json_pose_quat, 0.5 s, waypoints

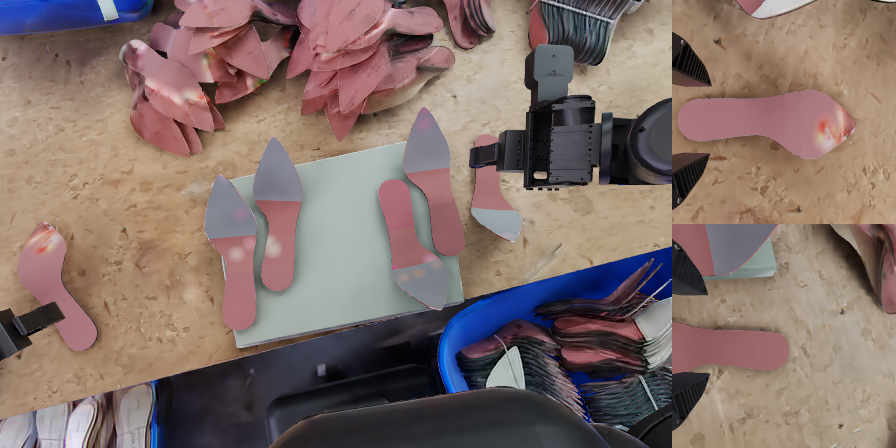R 407 -311 113, 33 -9 -94, -25 -97 0, 63. L 303 440 112, 31 10 -95, 31 -95 0, 56. Camera 165 17 760, 29 -6 -96, -21 -98 0
{"right": {"position": [0.407, -0.311, 0.113], "rotation": [0.023, 0.977, -0.122, 0.173], "gripper": 0.063}, "left": {"position": [0.303, 0.440, 0.112], "rotation": [0.023, -0.974, -0.155, -0.163], "gripper": 0.056}}

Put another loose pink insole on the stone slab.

{"right": {"position": [0.414, -0.330, 0.113], "rotation": [0.027, 0.975, -0.135, 0.172], "gripper": 0.064}, "left": {"position": [0.303, 0.440, 0.111]}}
